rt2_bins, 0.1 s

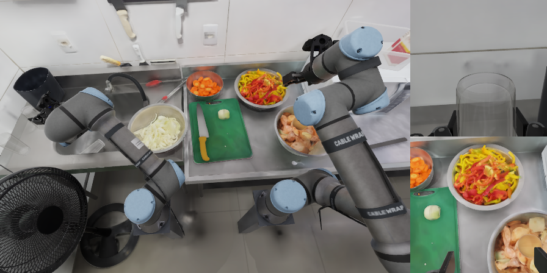R 366 -340 422, 48 1 -88, 0 -100 -1, 88. L 535 935 121, 3 98 -19, 100 -3 0, 62. Camera -169 39 978, 51 -2 -86, -6 -100 -1

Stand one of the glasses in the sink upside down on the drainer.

0 128 128 128 128 128 128 0 128 128 127 128 128 128 191
